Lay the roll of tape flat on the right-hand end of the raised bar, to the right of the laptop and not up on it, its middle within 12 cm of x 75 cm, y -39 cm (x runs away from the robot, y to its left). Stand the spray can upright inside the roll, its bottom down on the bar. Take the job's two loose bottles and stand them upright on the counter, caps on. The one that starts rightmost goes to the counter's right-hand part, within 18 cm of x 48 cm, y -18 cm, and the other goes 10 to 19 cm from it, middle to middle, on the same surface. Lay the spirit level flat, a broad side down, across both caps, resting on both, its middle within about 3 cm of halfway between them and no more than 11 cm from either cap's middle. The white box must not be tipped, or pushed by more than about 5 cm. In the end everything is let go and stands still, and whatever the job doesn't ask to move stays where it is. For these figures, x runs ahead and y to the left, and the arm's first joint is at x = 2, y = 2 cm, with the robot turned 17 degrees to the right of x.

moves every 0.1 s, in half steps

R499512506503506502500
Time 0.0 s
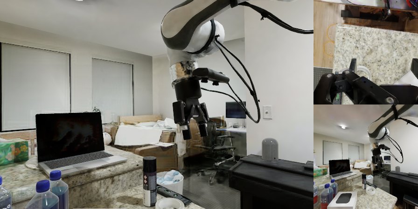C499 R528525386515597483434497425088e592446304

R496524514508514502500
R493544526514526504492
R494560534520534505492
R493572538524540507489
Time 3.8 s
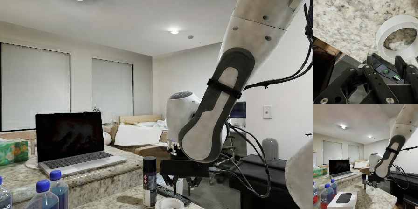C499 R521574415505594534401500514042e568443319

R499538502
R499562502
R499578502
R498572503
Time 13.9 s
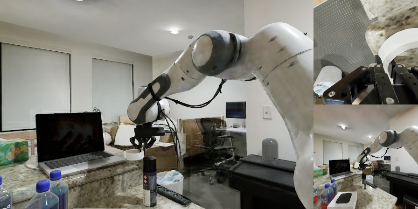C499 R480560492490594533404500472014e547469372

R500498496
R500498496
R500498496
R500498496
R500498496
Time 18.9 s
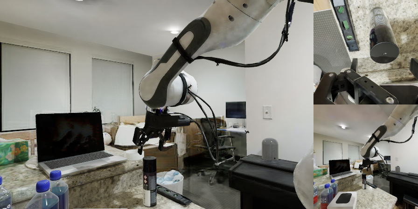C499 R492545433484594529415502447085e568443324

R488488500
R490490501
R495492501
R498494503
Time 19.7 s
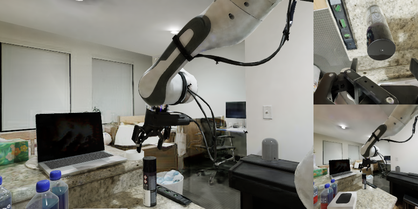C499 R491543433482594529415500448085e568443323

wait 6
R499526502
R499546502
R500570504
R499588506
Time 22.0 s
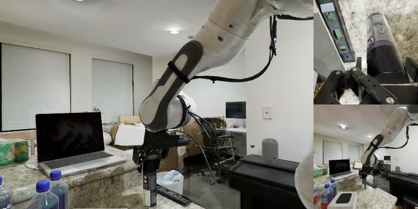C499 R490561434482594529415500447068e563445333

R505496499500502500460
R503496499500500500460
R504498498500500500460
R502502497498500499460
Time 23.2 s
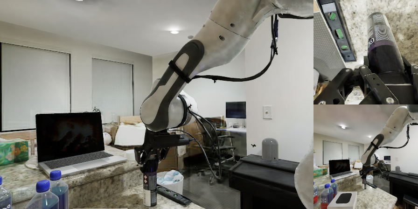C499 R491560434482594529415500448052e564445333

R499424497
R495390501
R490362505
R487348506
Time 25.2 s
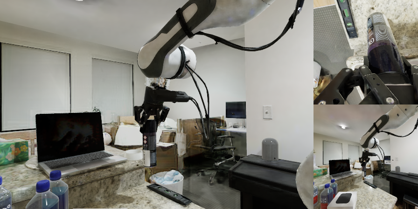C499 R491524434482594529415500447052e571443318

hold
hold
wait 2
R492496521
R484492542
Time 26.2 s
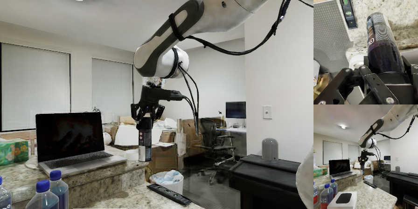C499 R487522443480594529415498447052e567443326

R466494603
R466494603
R466492606
R466492606
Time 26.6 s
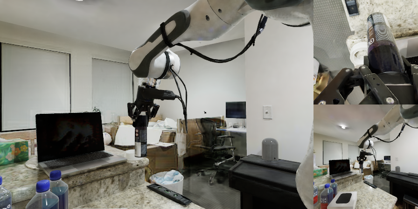C499 R481521456480594528415498447052e562446338

R467490604
R466490606
R463490606
R463490606
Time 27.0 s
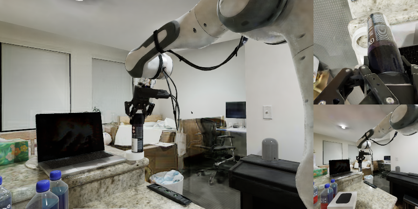C499 R476519470480594528415498447052e555452351

R462492608
R463494611
R467498601
R476520579
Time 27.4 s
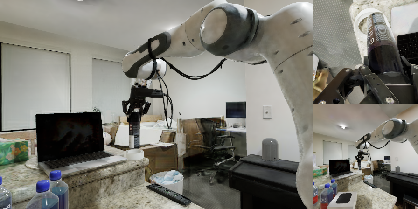C499 R471518483480594528415498447052e550460363

R484538558
R492536537
R497536524
R500530516
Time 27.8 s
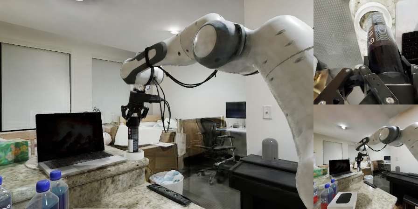C499 R469524487481594527415498447052e547465368

R502528513505502496490
R503526511505502496490
R503532511505502496490
R504538512505502496490
R504544512
R504550512
R504556512
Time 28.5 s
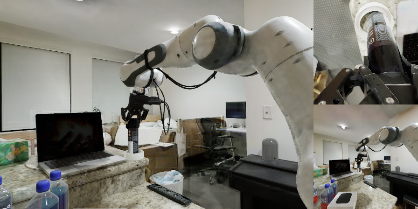C499 R469527487481595526415498447052e547466368

R503542511
R504522509505502499490
R505506508507502500490
R508502507507502500490
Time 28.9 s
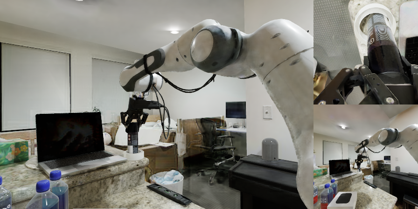C499 R468531488482595526415498447052e546467369

R509502505507502500490
R509502505505502499490
R509502501
R508500498
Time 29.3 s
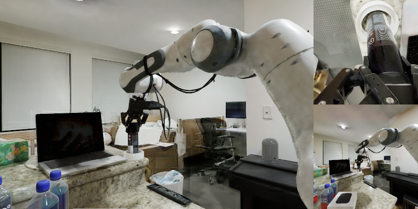C499 R468531489482594528416500446052e546467369

R508500495
R506500494
R503500495
hold
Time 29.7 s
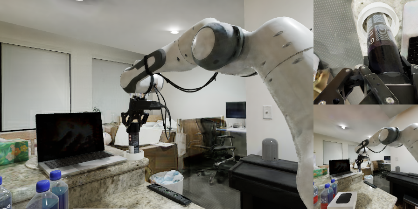C499 R469531489482594529415500447052e546466368

hold
hold
hold
hold
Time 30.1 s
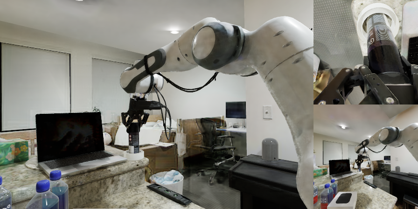C499 R469531488482594529415500447052e547466368

R499500502500500500530
R499500502500500500530
R499500502500500500530
R499500502500500500522
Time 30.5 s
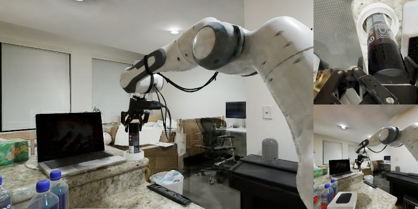C499 R469531488482594529415500447068e547466368

R499502502500500500513
R499502502500500500505
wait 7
R505486491
R512468479
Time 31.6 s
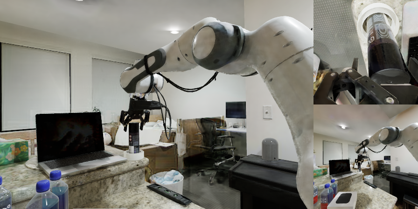C499 R469531488483594529415500447082e547466368

R520450463
R527438448
R527446421
R525460398494500499500
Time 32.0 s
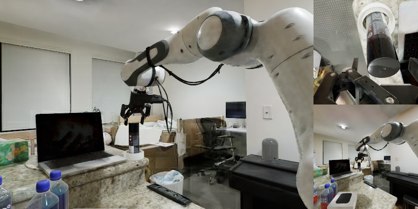C499 R471522485482593531415501448082e549461363

R518476397492500498500
R508498390490500497500
R501512386490500497500
R496522383490500497500
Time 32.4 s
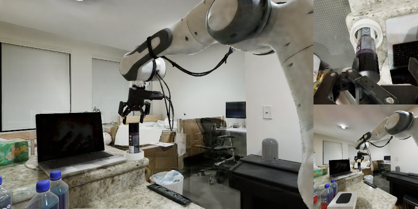C499 R471521472483594528415500448082e552455355

R497520405495500497500
R498518407497500498500
R498518407
R496520399497500498500
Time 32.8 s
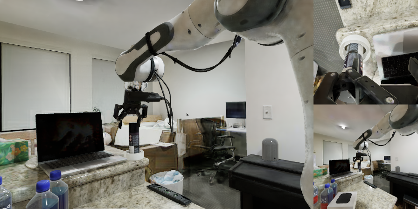C499 R468525459484595525415500448082e554451348

R498514415
R496512414
R493514411498500499500
R491516403
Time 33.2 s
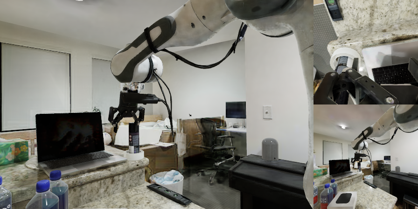C499 R466527447485596524415500447082e556449343

R493512419
R488512420498500499500
R480514420497500498500
R470516414
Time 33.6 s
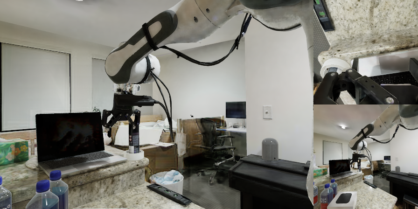C499 R462530436486597522415500447082e557447338

R475512429
R467512431499500497495
R459512436499500497495
R448514431497500498500
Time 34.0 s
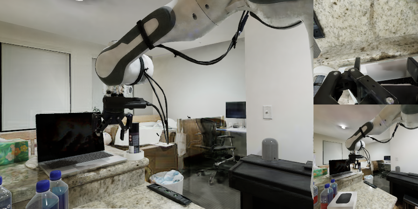C499 R456532425487597521415500447076e556447336

R459512445
R454514444
R452516445495502497500
R441520439496502495500
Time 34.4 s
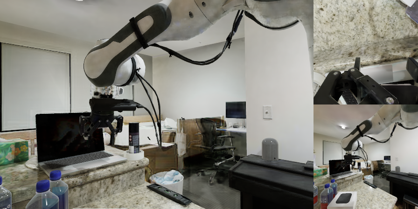C499 R449534416487597520415500447077e554447335

R448516450496500495500
R444514450496500495492
R441514450493500496492
R434514443493502496494
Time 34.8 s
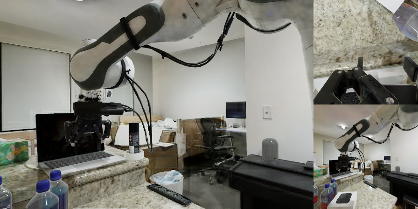C499 R441537408487597519415499447068e551448336

R445512455494502494500
R445512455494502494500
R449510460494500494500
R453510462494500494500
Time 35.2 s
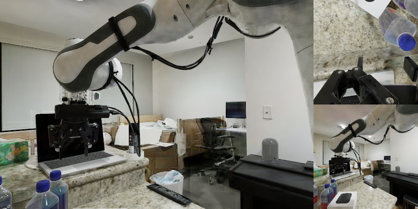C499 R434539401488598518415499447068e547450337

R457508467494500494500
R464506471496502495500
R472504481496502495500
R477502484496502495495
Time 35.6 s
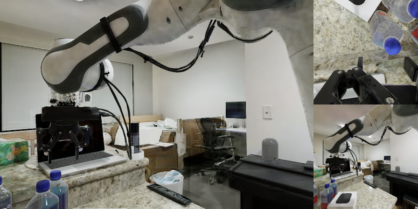C499 R428541396489598517415499447068e544451338

R481502486496500495495
R481502486496500495495
R482502484
R482502484
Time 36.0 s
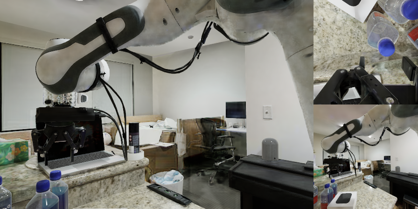C499 R426542394489598516415499447063e542452339

R483502482
R487500487
R491498492
R496498495
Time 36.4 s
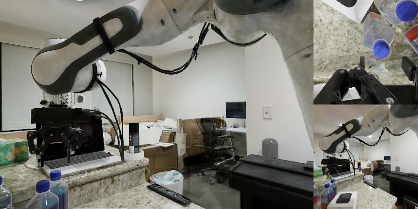C499 R424542393489598516415499447063e541453339

R497498498
R498498496
R498498496
R497498498
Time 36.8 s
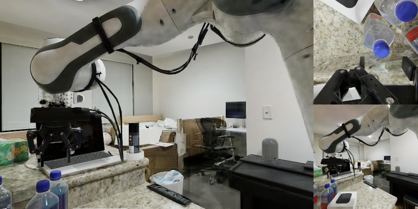C499 R424542393490598515415500447063e541453339

R497498498
hold
hold
hold
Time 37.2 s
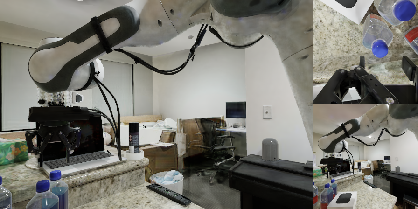C499 R424542393491599515415500447063e540454340

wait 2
R503522499
R504542498
R504554498
R504558498
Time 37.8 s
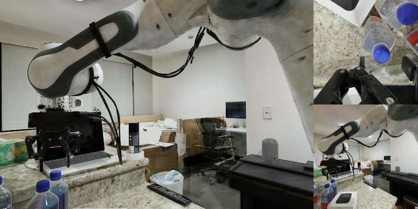C499 R424546392493599514415501447063e539454340

R501546498
R500534500
R501518503
R501508503
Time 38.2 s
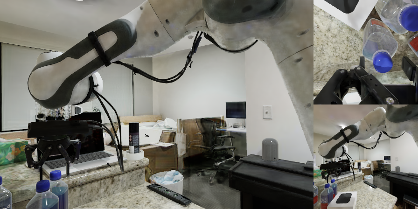C499 R424551392493599514415502447063e538455341

R501504503
R501504503
R501504503
R503502502
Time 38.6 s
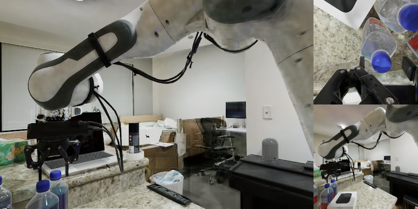C499 R424552392492599514415501447063e538455341

R508500502501502503460
R508496502502502501460
R507494500502500501460
R505494499500500500460
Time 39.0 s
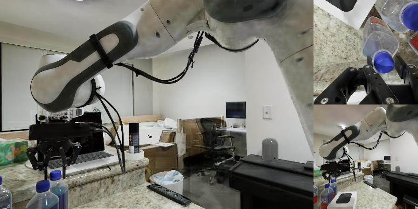C499 R424552393491599515415500448042e538455341

R504496498500500500460
R501498498500500500468
R499500497500500500470
R498502499498500499470
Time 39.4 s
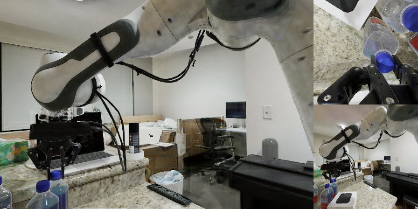C499 R425551392491598515415500448031e539454341

R498502499498500499470
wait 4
R490488508
R482474517
R477456523
R473446526
R472442523
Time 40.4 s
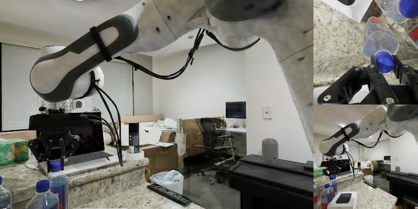C499 R423545395491598516414500449031e539455341

R473442521
R476442516
R479440511497496498490
R483446508497494498490
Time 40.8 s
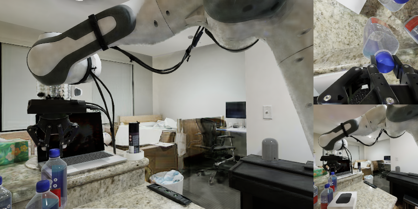C499 R421537397491598517414500450031e538455341

R486450503497494498490
R489468503497494498490
R492484502497494498490
R495496501497494498490
